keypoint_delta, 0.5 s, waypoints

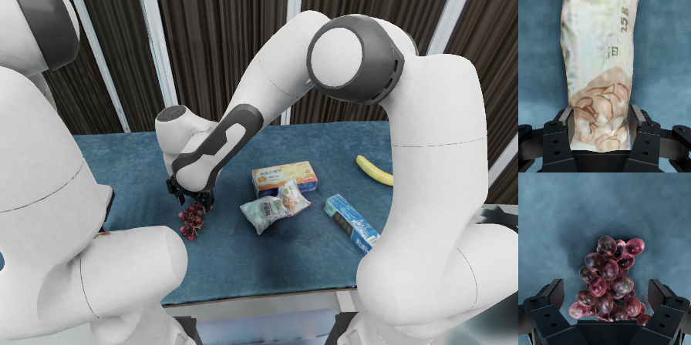R -197 704 572, 0 100 0, 92 0 -39, 75. L -451 723 467, 0 100 -1, 9 -1 -100, 46. Camera 749, 0 70 71, 100 0 0

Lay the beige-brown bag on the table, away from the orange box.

R500500500496499502504499498 L500496498501501506501500497
